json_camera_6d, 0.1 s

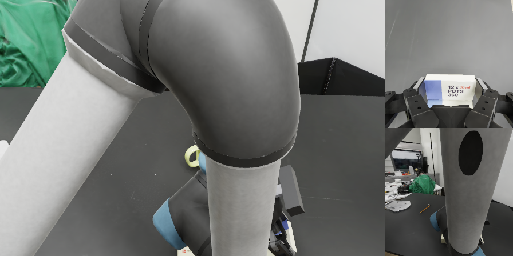R 191 222 842, 50 61 61, 1 70 -71, 67. Camera 821, 0 -71 -70
{"arm": {"position": [0.191, 0.222, 0.842], "rotation": [0.865, -0.364, -0.345, 0.012, 0.704, -0.711], "gripper": 0.067}}

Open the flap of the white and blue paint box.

{"arm": {"position": [0.190, 0.222, 0.842], "rotation": [0.860, -0.369, -0.352, 0.012, 0.704, -0.710], "gripper": 0.057}}
